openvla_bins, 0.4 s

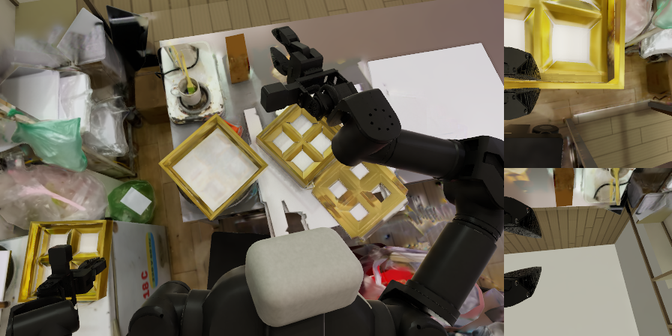R 55 -311 703, -43 -72 55, 2 -62 -78, 40. L -513 312 974, 0 -14 99, 100 -3 0, 8. Camera 1102, 0 -23 -97

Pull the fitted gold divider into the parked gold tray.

128 128 128 128 128 128 111 165 102 106 128 127 128 0
